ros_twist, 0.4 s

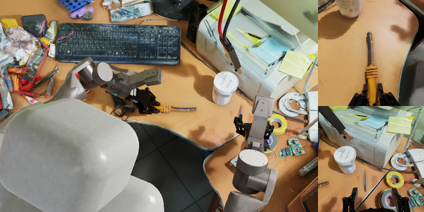R 469 -236 157, 82 10 -57, 13 -99 1, 68. L 480 70 5, 24 -63 -74, -93 -35 0, 19. Camera -113 -193 1168, 45 19 -87, 39 -92 0

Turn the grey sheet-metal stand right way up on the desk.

right_twist: {linear: {x: -0.113, y: -0.008, z: -0.070}, angular: {x: -0.01, y: -0.12, z: -0.62}}
right_gripper: {position: 0.062}
left_twist: {linear: {x: 0.000, y: 0.006, z: 0.023}, angular: {x: 0.00, y: 0.00, z: 0.00}}
left_gripper: {position: 0.007}
